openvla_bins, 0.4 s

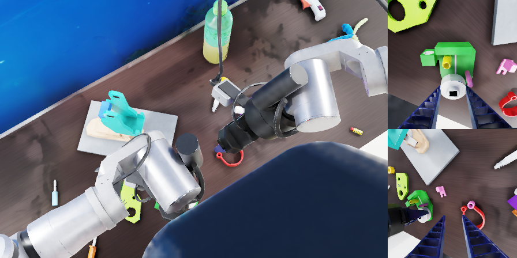R 61 35 820, -48 30 82, 68 -47 57, 31. L -18 157 840, 7 32 94, 31 -91 29, 44. Camera 878, 0 -29 -96

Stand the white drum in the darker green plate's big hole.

128 128 128 128 128 128 74 129 128 129 128 128 129 145
